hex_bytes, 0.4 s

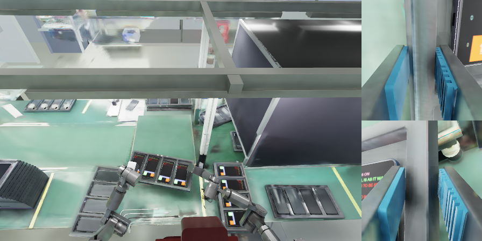R 98 1082 608, -30 73 61, 86 48 -15, 24. L -260 1081 531, -1 95 31, 18 -31 93, 18. Camera 1220, 1 72 69, 100 -2 0

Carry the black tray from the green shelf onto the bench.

7BB8277C38497B7798FFF7836F47AE80482A777FFF
